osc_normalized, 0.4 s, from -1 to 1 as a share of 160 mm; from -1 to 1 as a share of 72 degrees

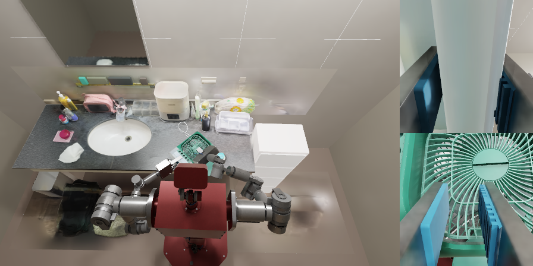R 410 -1 208, 50 42 -76, 70 -71 7, 21. L 391 113 160, 63 -78 -2, 1 -2 100, 25. Camera -191 -41 1434, 53 2 -85, 4 -100 0

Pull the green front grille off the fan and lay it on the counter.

[0.070, -0.112, 0.011, -0.105, -0.016, -0.003, 0.46, 0.000, 0.000, 0.000, 0.000, 0.000, 0.000, 1.00]
